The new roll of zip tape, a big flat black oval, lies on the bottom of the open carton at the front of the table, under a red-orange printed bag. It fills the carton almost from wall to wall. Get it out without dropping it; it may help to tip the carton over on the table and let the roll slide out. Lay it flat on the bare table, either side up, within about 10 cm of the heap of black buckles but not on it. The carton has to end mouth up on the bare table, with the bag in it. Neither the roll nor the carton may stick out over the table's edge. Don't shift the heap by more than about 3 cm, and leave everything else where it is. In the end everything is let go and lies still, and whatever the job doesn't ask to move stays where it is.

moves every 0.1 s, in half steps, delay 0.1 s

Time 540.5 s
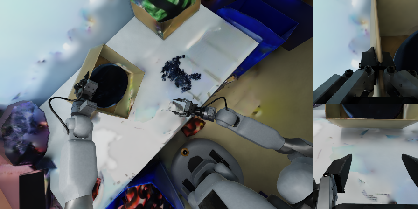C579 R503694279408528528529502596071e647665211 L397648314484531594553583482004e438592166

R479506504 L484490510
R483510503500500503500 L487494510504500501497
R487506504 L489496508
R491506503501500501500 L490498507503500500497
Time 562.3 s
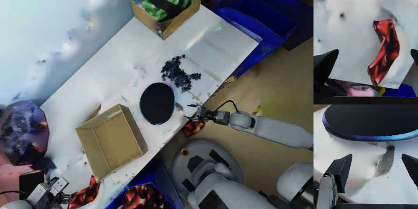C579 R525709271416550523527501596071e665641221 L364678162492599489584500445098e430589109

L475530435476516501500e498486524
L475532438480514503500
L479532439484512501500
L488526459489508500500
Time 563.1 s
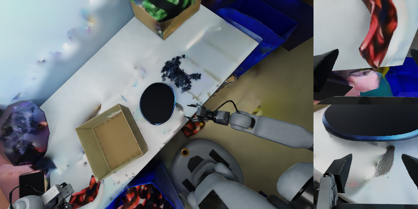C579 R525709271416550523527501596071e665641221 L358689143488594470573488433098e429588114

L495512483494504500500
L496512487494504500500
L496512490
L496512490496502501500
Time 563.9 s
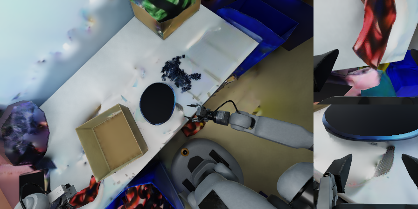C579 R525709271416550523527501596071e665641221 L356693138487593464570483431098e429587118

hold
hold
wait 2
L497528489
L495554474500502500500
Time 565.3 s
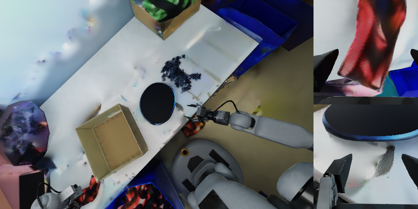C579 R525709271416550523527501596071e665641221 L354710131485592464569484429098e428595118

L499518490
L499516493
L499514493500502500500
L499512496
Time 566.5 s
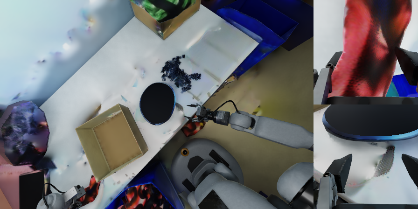C579 R525709271416550523527501596071e665641221 L353716127485592465568484428058e427599119

L501500501500500500460
L501500501500500500460
L500500500500500500460
hold
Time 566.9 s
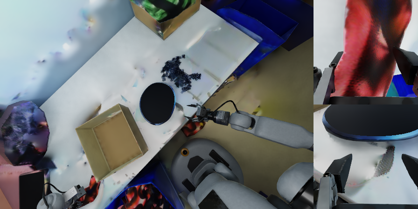C579 R525709271416550523527501596071e665641221 L353716127485592464568483428055e427599119

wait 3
L504456507
L508410514
L504384521
L510388518
L510390516
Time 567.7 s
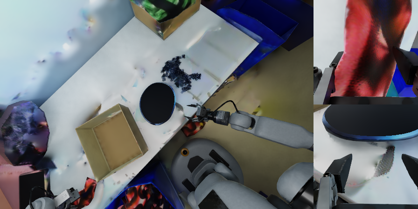C579 R525709271416550523527501596071e665641221 L355699130485592464568483429054e429589114

L508388517
L514392526
L518394533
L529406550
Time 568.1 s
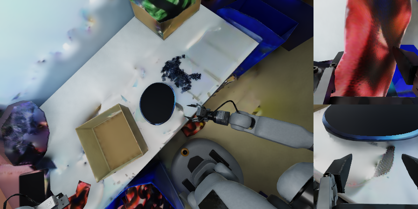C579 R525709271416550523527501596071e665641221 L358677134486592464568483429054e432579110

L535412567
L535438570500504500490
L532458564500508500490e512456533
L533470557500510500490e515452536
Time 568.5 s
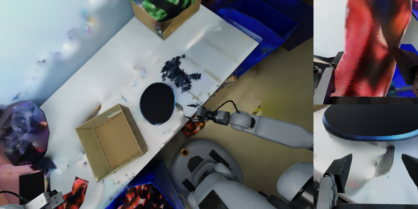C579 R525709271416550523527501596071e665641221 L365662147485592465567483428054e434572113

L518478530499506501490
L521488533499504501490
L529494547499506501490
L537490567500512500490e515462547
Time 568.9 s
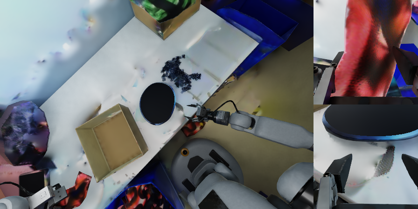C579 R525709271416550523527501596071e665641221 L369659153484592465565483425054e436566117

L522492540500508500490e518460541
L517492531
L525498543499504501490
L536498565499508501490
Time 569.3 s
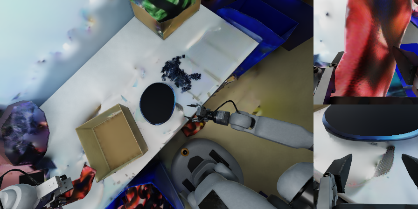C579 R525709271416550523527501596071e665641221 L374658163482592466561483422054e438561125

L525500540e517474543
L524502538500506500490e521472547
L524496544
L535496561499508501490
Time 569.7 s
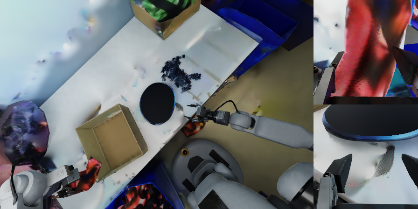C579 R525709271416550523527501596071e665641221 L381658175480592467557484419054e441556134

L522500540
L524500538500504500490
L529500550500504500490e522484551
L537498567500508500490e529480564
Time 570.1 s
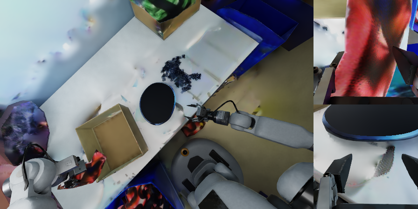C579 R525709271416550523527501596071e665641221 L387658185480592468554483417054e443555140

L515496536
L514502534499506501490
L524508550499508501490
L537510567500510500490
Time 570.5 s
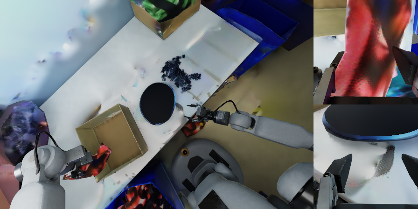C579 R525709271416550523527501596071e665641221 L392659194478592468550483415054e447553149

L519506540501506501490
L515516536501504501490e512502533
L522530543500504500490e511512543
L531538554499508501490
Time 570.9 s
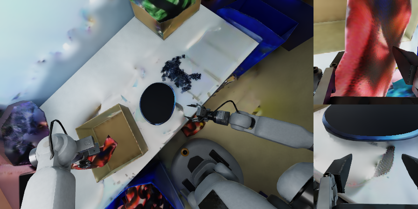C579 R525709271416550523527501596071e665641221 L397661203476593470546484413054e449554155

L515524533
L511532526
L508548526
L519566531
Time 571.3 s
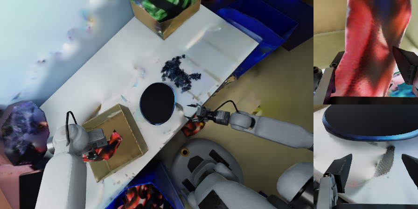C579 R525709271416550523527501596071e665641221 L401667210475592471543484411054e450557162

L511538520e487534513
L503540511e482536504
L498556510501500499490
L504576507
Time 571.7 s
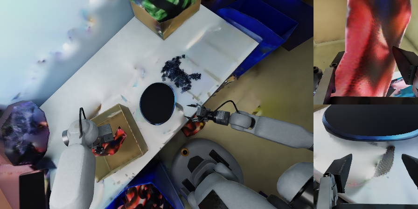C579 R525709271416550523527501596071e665641221 L404679215475592471543483411054e447565167

L500544506
L497542503e484536501
L493556501500502503490e480548500
L501578496
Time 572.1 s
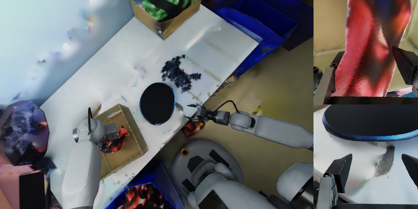C579 R525709271416550523527501596071e665641221 L404688216475592471542483411054e445572169

L500548500
L496540501
L494546503
L499554499e484548498
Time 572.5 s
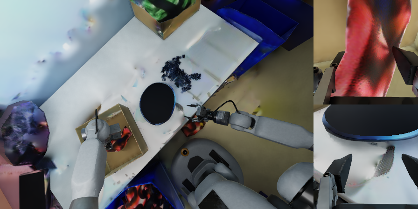C579 R525709271416550523527501596071e665641221 L405702216475592471541483411054e443581170

L496540499e485544493
L499532501
L497516500
L496514501
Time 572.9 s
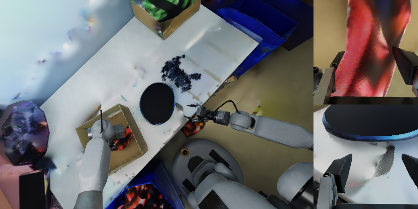C579 R525709271416550523527501596071e665641221 L405710215475592471541483411054e441589171

L494514503
L497516500e493520493
L497512500e492518491
L497512500
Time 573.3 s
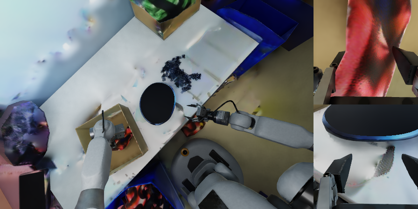C579 R525709271416550523527501596071e665641221 L405712216475592471541483410054e440591171

L497512500
L496512501
L496510501
L496504501501502501537
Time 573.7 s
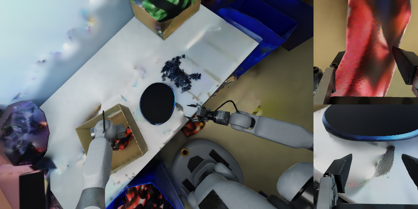C579 R525709271416550523527501596071e665641221 L405715215475592471541483411054e440594170

L497504500501502501537e496506493
L499502499500500500532
L501502499500500500514
hold
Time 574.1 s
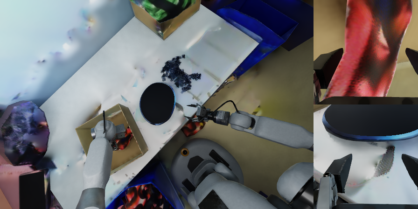C579 R525709271416550523527501596071e665641221 L405715216475592471541483410087e439594170

hold
L496498499
L496498499
L496498499
hold
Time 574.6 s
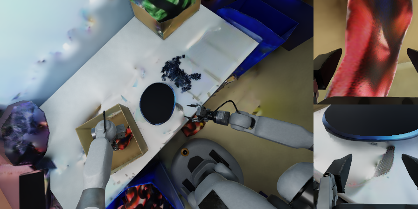C579 R525709271416550523527501596071e665641221 L405715216474592472541484410090e439594170

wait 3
L510462516500500500508
L518422533500500500508
L525400548501500499506
L529404547
